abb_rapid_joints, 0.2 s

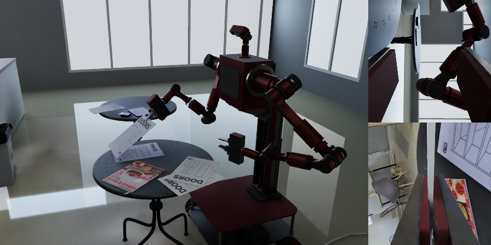R joints 117 -109 -75 -109 9 83 62, 551 -187 200, 77 33 -54, -55 -7 -83, 2. L joints -57 -44 151 -132 -13 -12 -67, 206 152 131, 39 -92 0, 0 0 100, 39. Camera 988 1677 873, -32 -88 -34, -94 34 0
T_ROB_R: MoveAbsJ [117.0,-109.4,-74.8,-108.6,8.7,83.5,62.1], vmax, fine, tool0;
T_ROB_R: g_MoveTo 1.8;
T_ROB_L: MoveAbsJ [-57.0,-44.3,150.6,-132.1,-13.0,-12.1,-67.0], vmax, fine, tool0;
T_ROB_L: g_MoveTo 39.3;

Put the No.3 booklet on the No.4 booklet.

T_ROB_R: MoveAbsJ [115.9,-113.4,-77.1,-108.2,-1.7,79.6,67.7], vmax, fine, tool0;
T_ROB_R: g_MoveTo 0.0;
T_ROB_L: MoveAbsJ [-57.0,-44.3,150.5,-132.1,-12.5,-12.1,-67.5], vmax, fine, tool0;
T_ROB_L: g_MoveTo 40.4;
